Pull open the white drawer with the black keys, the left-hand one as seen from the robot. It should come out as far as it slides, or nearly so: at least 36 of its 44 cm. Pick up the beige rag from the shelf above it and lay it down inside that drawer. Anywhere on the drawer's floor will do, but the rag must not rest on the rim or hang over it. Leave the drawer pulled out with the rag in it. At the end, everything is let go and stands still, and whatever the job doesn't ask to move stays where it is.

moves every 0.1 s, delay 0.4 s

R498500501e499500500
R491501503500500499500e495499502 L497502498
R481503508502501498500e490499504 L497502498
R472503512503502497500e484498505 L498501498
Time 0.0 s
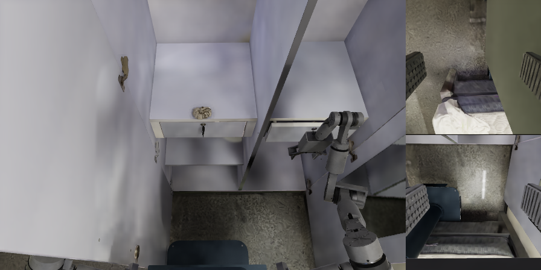C563 R602780362499600500600501502082e615750315 L395781339501600501600499497083e389760301

R464503515504502495500e480496507 L498501498
R456503517505501495500e477495508 L499501499
R448502519507501495500e473493508
R442501519510501495500e471492508
R436499518512500495500e470491508
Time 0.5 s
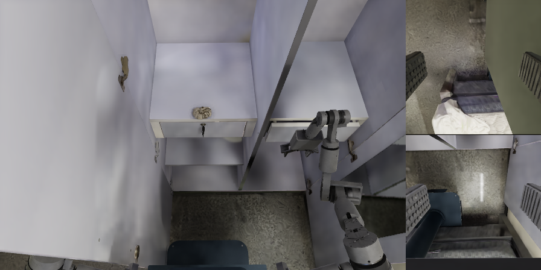C563 R592782367505600505600495498082e609749316 L395781339501600501600499497082e389760301

R432496516514500495500e468489508
R430493514515499497500e468488507
R428491511516498499500e468487506
R429489507518497500500e470487505
R430488503518496501500e471486504
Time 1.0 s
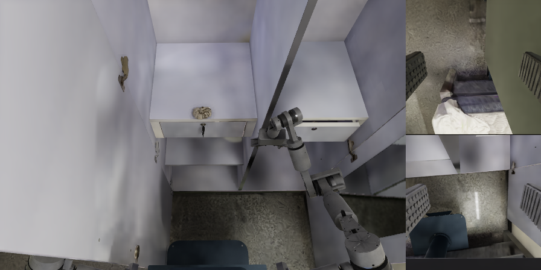C563 R565783377514597522599488492082e596746320 L395781339501600501600499497082e389760301

R434488499517495501500e473486503
R437487497516494503500e475486502
R443488494514494504500e478487502
R453489492512495504500e481489501
R463491492510495503500e485491500
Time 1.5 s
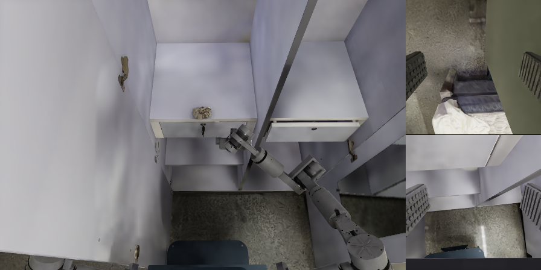C563 R527778383512584553599491491082e581739322 L395781339501600501600499497082e389760301

R473493493507496502500e489493500
R484496495503498501500e493495500
R494498497e497498500
hold
hold
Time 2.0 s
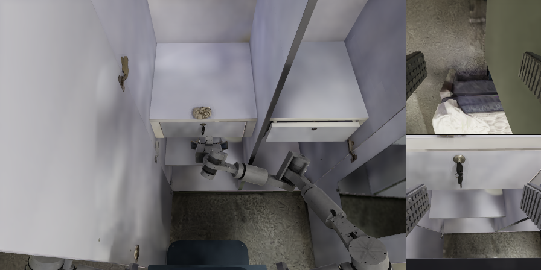C563 R501772380500569572600499500082e571734323 L395781339501600501600499497082e389760301

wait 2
R500501501e500500500
R498503508e498499500
R496507516497500499500e495496500
R495510523495501498500e491493501
R495513528495501498500e489491501
R495516530494501499500e488491501
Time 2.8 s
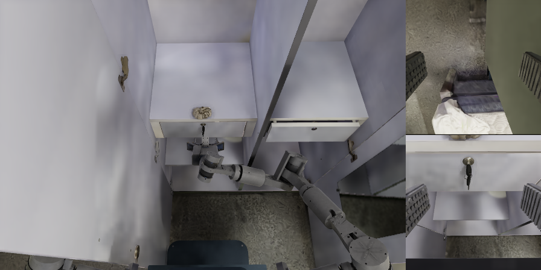C563 R499772381500568573600500501082e569732323 L395781339501600501600499497082e389760301

R497520530493501499500e488490501
R498523528492501500500e487489501
R499524524491501500500e487489500
R501526519492500500500e488490500
R500525513492500502500e490491500
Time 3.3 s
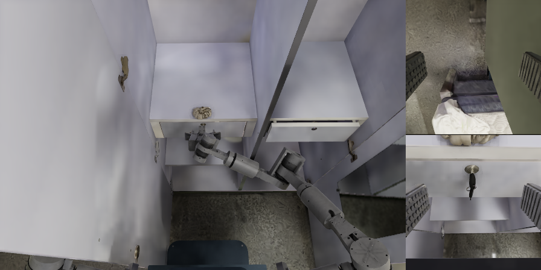C563 R496780396502575566600497500082e564728323 L395781339501600501600499497082e389760301

R501524509493500502500e491491500
R501521506494500501500e491492499
R501515503495500501500e492493499
R500508500e496496500
R500503500e498499500
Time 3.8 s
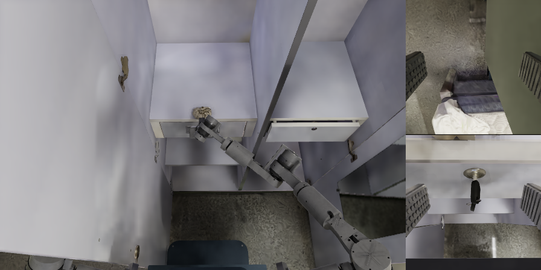C563 R496792405501584555600498501082e558724323 L395781339501600501600499497082e389760301

hold
hold
hold
hold
R501500499500500500460
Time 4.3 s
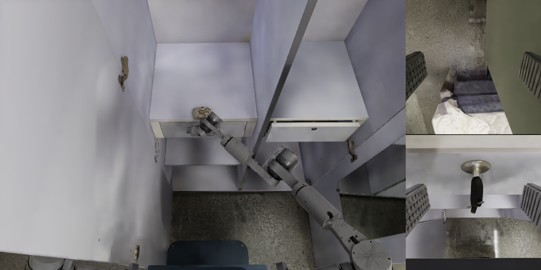C563 R496798407500587550600500501082e556721323 L395781339501600501600499497082e389760301

R501500499500500500460
R501500500500500500460
R501500500500500500460
R500500500500500500467
R500500500500500500482
R500500499500499499493
R500500500500499499493
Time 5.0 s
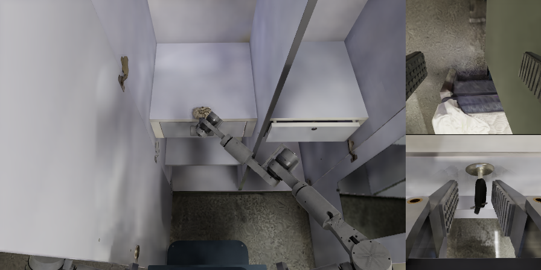C563 R495797407499586551600500501026e556721323 L395781339501600501600499497082e389760301

R500500500500499500493
hold
R501501494
R500500488
R500500488e507502503
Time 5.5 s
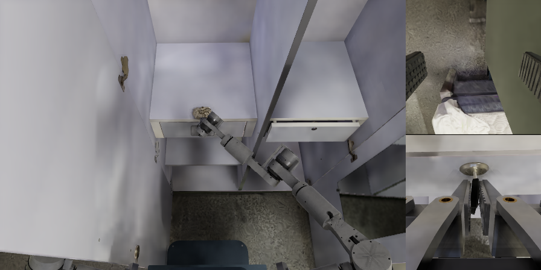C563 R496798407500586550600501499007e557722323 L395781339501600501600499497082e389760301

R500501488499500500493e507500504
R501500488
R500500487
R499500486
R500501486
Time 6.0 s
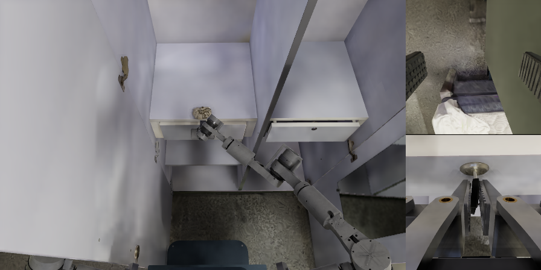C563 R496798403500586550600500500007e559724323 L395781339501600501600499497082e389760301

R500500489e506498503
R499500489499501500493e506496504
R501500487
R499500486
R499500485
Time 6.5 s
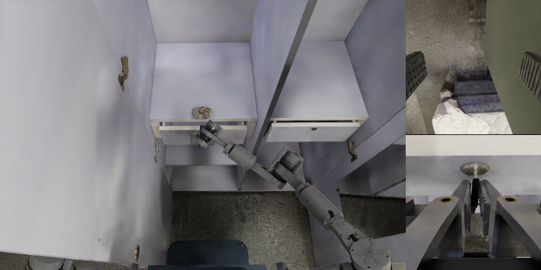C563 R496798395500587550600500500008e563727323 L395781339501600501600499497082e389760301

R500500485499500501493
R500500486e507499503
R500500486e506498504
R500500490
R499500489
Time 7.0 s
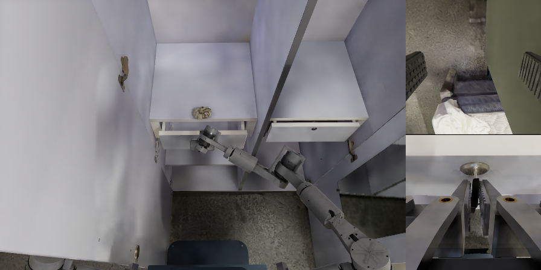C563 R496798389501587549600499500007e564728324 L395781339501600501600499497082e389760301

R500500487
R499500485499501501493
R499501485e504498503
R500501485e504497503
R500500486
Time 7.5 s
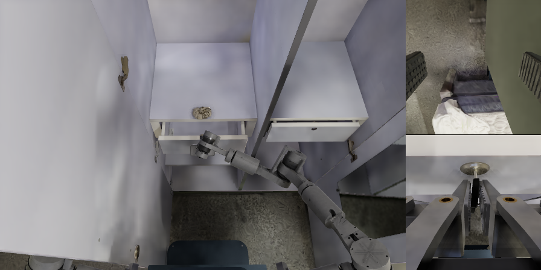C563 R496798383500587549600499500007e567728324 L395781339501600501600499497082e389760301

R500500485499500500493
R500500489
R499500489
R499500486
R499500484e503497502
